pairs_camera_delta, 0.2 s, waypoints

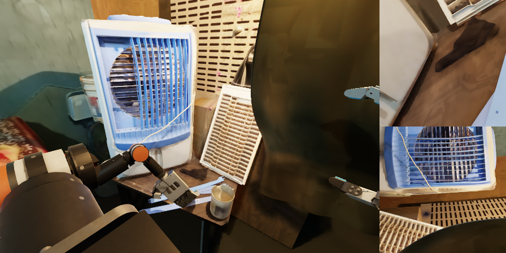R 319 61 333, -49 0 87, -39 90 -22, 142, tips -101 -34 150, -164 -201 127, -134 -218 125, -106 -238 122. L -102 309 870, -14 -12 98, 93 32 18, 143, tips -105 36 147, -155 201 129, -127 221 126, -95 235 127. Base. Head 45 26. Camera 780, 1 -90 -44

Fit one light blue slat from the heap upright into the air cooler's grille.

R: position x=+1 y=-1 z=+0 rotation rx=+0.0 ry=+0.1 rz=+0.0 grip=-1 thumb thumb_x=-1 thumb_y=+0 thumb_z=+0 index index_x=+0 index_y=+0 index_z=+0 middle middle_x=+0 middle_y=-1 middle_z=+0 ring ring_x=+1 ring_y=+1 ring_z=+1 | L: position x=-3 y=+6 z=-7 rotation rx=+0.4 ry=-0.3 rz=+3.5 grip=-7 thumb thumb_x=+0 thumb_y=+1 thumb_z=+0 index index_x=+4 index_y=-6 index_z=+4 middle middle_x=+5 middle_y=-8 middle_z=+5 ring ring_x=+5 ring_y=-10 ring_z=+5 | base forward=+0 left=+0 turn_left=+0.0 | head pan=-0.1 tilt=+0.0
